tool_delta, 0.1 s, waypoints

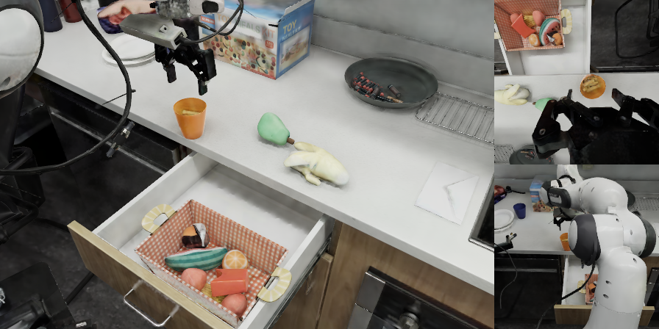R -132 470 789, 0 100 0, -81 0 58, 87. Camera 811, 0 66 75, 100 0 0

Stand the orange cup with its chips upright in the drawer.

R498501500499500499501
